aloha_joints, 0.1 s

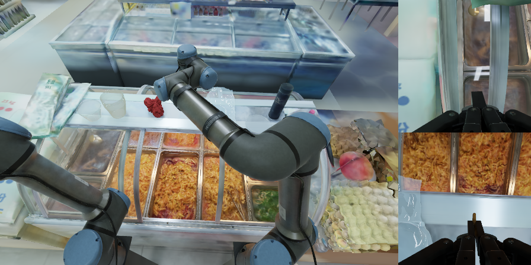R joints -52 -116 -69 -85 90 214, 619 8 725, 1 0 -100, -6 100 0, 4. L joints -12 -117 -99 -48 63 76, 375 870 562, 45 0 -89, 0 -100 0, 1. Camera -66 -61 1406, 62 1 -78, 4 -100 2
[-0.209, -2.038, -1.726, -0.837, 1.107, 1.320, 0.01, -0.916, -2.017, -1.206, -1.487, 1.571, 3.727, 0.04]

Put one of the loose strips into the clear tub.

[-0.209, -2.038, -1.726, -0.837, 1.107, 1.320, 0.00, -0.998, -2.194, -0.955, -1.563, 1.572, 3.643, 0.05]
